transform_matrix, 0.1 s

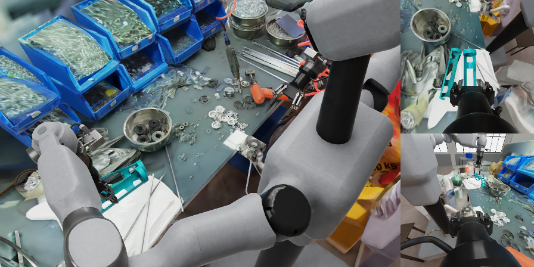R 226 -239 133, 14 81 -57, 99 -17 0, 59. L 451 316 97, -16 -19 -97, -98 16 13, 52. Camera -71 542 1016, 39 -49 -78, -78 -62 0
right matrix: 0.098 0.986 0.135 0.226 0.563 -0.167 0.809 -0.239 0.821 -0.003 -0.572 0.133; gripper: 0.059
left matrix: -0.135 -0.978 -0.157 0.451 -0.967 0.165 -0.195 0.316 0.216 0.126 -0.968 0.097; gripper: 0.052

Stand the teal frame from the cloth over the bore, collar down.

right matrix: 0.097 0.986 0.135 0.226 0.563 -0.166 0.809 -0.239 0.821 -0.002 -0.572 0.133; gripper: 0.060
left matrix: -0.169 -0.979 -0.116 0.453 -0.965 0.188 -0.184 0.312 0.201 0.081 -0.976 0.102; gripper: 0.020
